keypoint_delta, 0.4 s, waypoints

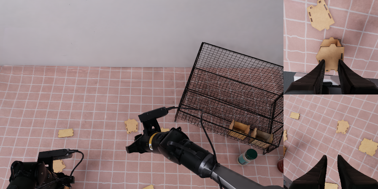R 0 782 249, -36 88 30, 88 22 41, 20. L -271 868 124, 2 100 -1, 99 -2 12, 23. Camera 939, 0 88 47, 100 -1 0

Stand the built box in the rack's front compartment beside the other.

R499500500497499499505501503 L499487504536501507456500498
